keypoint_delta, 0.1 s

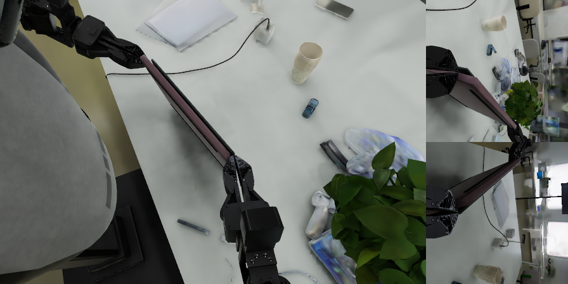R 46 485 171, -9 34 94, 99 0 10, 0. L -173 481 433, 91 33 -26, -28 0 -96, 0. Camera 706, 0 92 40, 100 0 0

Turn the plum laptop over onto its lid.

R482490500497489503497489503 L507490490498491486500491485
